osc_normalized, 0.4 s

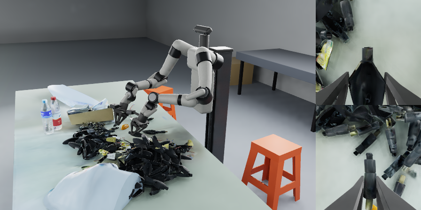R 555 -29 67, 44 35 -83, 62 -78 -1, 16. L 486 127 61, 42 -17 -89, -75 -62 -23, 46. Camera 903 1706 830, -32 -88 -34, -94 34 0

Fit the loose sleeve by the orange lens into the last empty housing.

[-0.242, -0.135, 0.061, 0.018, -0.002, 0.305, 1.00, -0.155, -0.202, 0.041, 0.069, -0.172, -0.257, 0.99]
